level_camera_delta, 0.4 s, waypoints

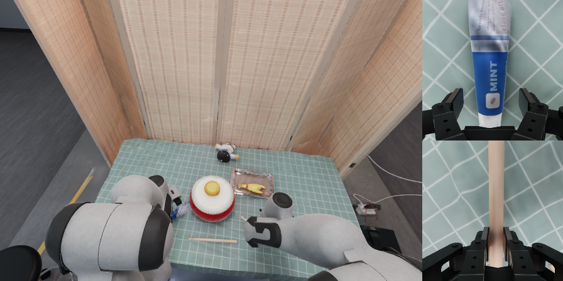R 277 983 330, 1 100 0, -64 0 -77, 15. L -191 1003 406, 0 100 0, 57 0 -82, 61. Camera 1059, 3 73 68, 100 -4 0

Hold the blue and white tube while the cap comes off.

R449495472500483501485 L501534502501500500500
